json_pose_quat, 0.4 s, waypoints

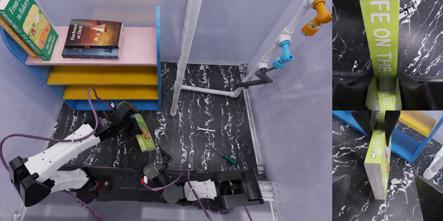R 121 17 163, 85 52 5, 47 -82 32, 96. L 215 78 155, 36 -24 -90, 40 -83 38, 22. Camera -28 -41 903, 44 0 -90, 4 -100 2
{"right": {"position": [0.121, 0.017, 0.163], "rotation": [0.079, -0.624, -0.289, -0.722], "gripper": 0.096}, "left": {"position": [0.215, 0.078, 0.155], "rotation": [0.165, 0.946, 0.237, 0.149], "gripper": 0.022}}

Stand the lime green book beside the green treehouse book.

{"right": {"position": [0.126, -0.003, 0.136], "rotation": [0.006, -0.632, -0.318, -0.706]}, "left": {"position": [0.193, 0.107, 0.246], "rotation": [0.191, 0.928, 0.172, 0.271], "gripper": 0.000}}
